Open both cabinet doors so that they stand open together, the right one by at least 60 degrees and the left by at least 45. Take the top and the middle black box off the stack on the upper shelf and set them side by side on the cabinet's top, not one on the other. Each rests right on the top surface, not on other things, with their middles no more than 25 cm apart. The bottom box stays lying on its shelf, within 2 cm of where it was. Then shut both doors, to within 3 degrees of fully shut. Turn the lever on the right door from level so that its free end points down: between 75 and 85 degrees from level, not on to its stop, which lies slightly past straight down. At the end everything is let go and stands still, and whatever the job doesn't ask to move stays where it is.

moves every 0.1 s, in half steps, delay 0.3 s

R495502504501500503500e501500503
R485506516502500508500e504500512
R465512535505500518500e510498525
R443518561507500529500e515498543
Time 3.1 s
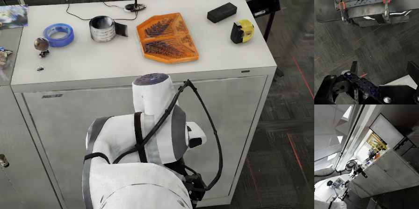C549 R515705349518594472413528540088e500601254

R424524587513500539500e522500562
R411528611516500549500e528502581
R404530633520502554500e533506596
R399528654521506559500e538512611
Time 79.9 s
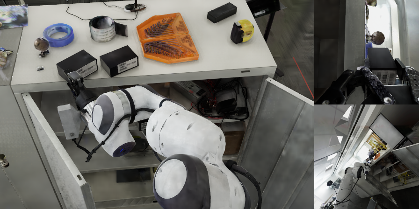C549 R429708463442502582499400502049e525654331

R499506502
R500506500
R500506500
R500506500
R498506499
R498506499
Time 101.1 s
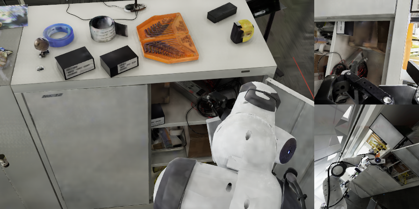C549 R541722442454545577479411540088e528623309

R577496455493520500500
R562498460494516501500
R563498458494516501500
R566498457493516503500
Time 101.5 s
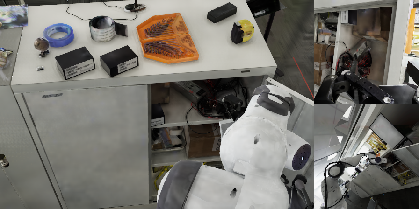C549 R553721438461547579482412544088e529621306

R576498454492518502500
R561498461493514503500
R562498460493514503500
R566500457492514502500
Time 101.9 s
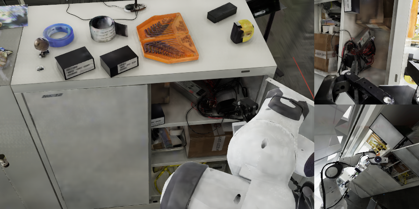C549 R564719433468549581485413547088e530620303

R576502454490516501500
R560502460493512500500
R562502460493512500500
R565502459493514500500
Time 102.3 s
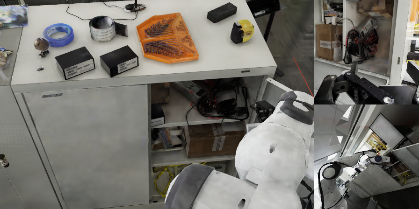C549 R576718429475551582489414550088e531619301

R575502456492516502500
R560502463492514502500
R563500465492514502500
R568500466493514500500
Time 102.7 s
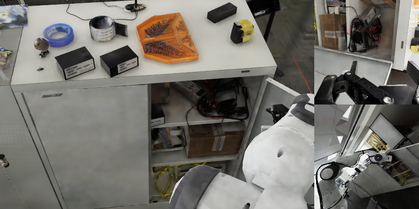C549 R587717424483554583492416553088e532618299

R578500465493516500500
R566500472494512501500
R571500472494514501500
R575500473493514500500
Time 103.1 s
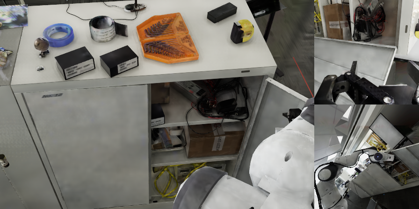C549 R596716419489556582496417556088e533617298

R584500471493516500500
R569502478493512500500
R574506479493514500500
R579508478493516500500
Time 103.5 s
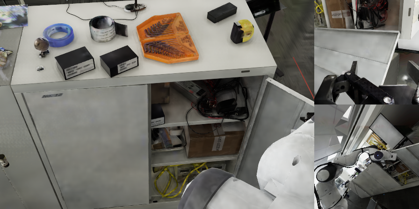C549 R607714414496558581500419558088e535617297

R589510477493518500500
R576514483493514500500
R581522489493514500500
R589526496492516502500
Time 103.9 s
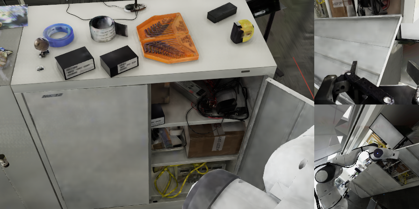C549 R620712408504560580504420560088e536617296

R599530498492518502500
R584530503492516502500
R588536512492516502500
R591542519492518502500
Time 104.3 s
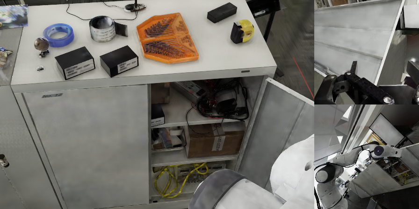C549 R631710405511562578509422561088e538619297

R602546524492522502500
R586546523494518501500
R587550531494518501500
R589554536493518503500
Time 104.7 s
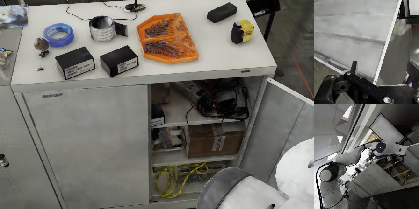C549 R641711404517564575515423562088e541622300

R597558542492522502500
R583554538492518502500
R582562542493518500500
R583566545494518501500
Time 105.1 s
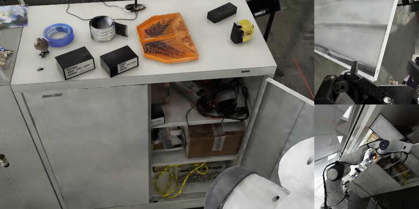C549 R654714406525566571523425562088e546630306

R588570548494518501500
R578584549494514501500
R563592546494508501500
R543588540
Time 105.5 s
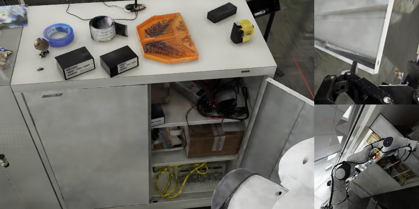C549 R663718410530568567529427561088e550639311

R533584534
R526576526
R523568520
R519560515
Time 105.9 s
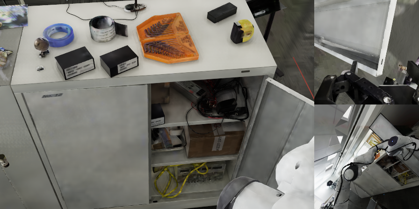C549 R672727415534569564533428561088e555654316

R514556512
R512552510
R508552510
R507554507
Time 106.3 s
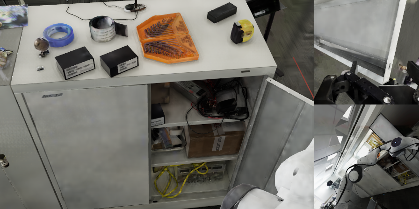C549 R675732418535569563533428561088e557662318

R507554507
R506552506
R505546503
R502540501
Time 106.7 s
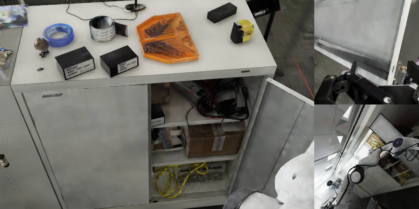C549 R676734419535569564533427560088e558665318

R500538500
R500536500
R498532499
R497524501
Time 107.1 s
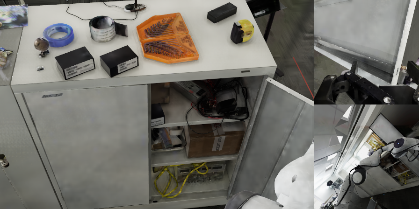C549 R677736419535569564533427560088e559668318

R497512501
hold
R498494503
R497494501
